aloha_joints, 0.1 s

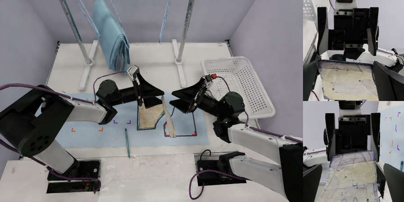R joints 12 74 14 60 -47 84, 248 -99 201, 51 86 0, 9 -5 -99, 90. L joints -35 104 35 73 42 -89, 254 -41 198, 23 -97 6, -8 5 100, 79. Camera -10 7 692, 44 -3 -90, -1 -100 3
[-0.605, 1.809, 0.618, 1.279, 0.736, -1.559, 0.87, 0.213, 1.292, 0.246, 1.053, -0.823, 1.469, 0.99]

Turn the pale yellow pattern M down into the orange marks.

[-0.527, 1.712, 0.577, 1.066, 0.778, -1.451, 0.42, 0.230, 1.305, 0.289, 0.868, -0.791, 1.334, 1.00]
